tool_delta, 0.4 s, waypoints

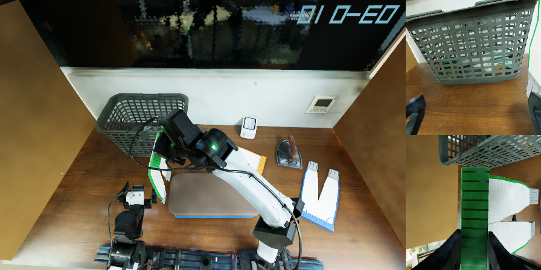R -146 456 327, -66 63 42, 68 73 -2, 27. L -271 683 309, -8 6 100, 99 15 7, 106. Camera 862, -1 76 65, 100 2 0

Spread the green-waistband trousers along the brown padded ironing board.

R500502500500500500473
